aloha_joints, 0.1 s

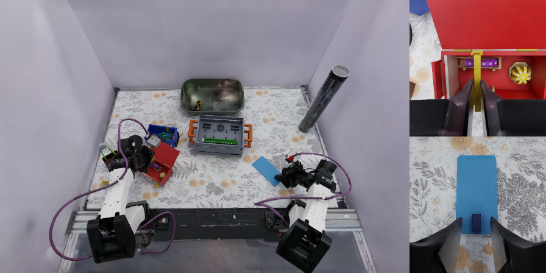R joints -35 43 21 -44 -54 -60, 183 -286 69, 65 53 -54, 63 -78 0, 40. L joints 8 55 34 -35 19 36, 231 302 81, 57 -25 -78, -52 -85 -10, 8. Camera -196 38 975, 54 1 -84, 0 -100 -1
[0.143, 0.955, 0.588, -0.617, 0.340, 0.627, 0.08, -0.604, 0.745, 0.359, -0.767, -0.946, -1.056, 0.42]

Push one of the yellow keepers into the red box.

[0.189, 0.997, 0.630, -0.644, 0.415, 0.657, 0.00, -0.604, 0.745, 0.359, -0.767, -0.946, -1.056, 0.43]
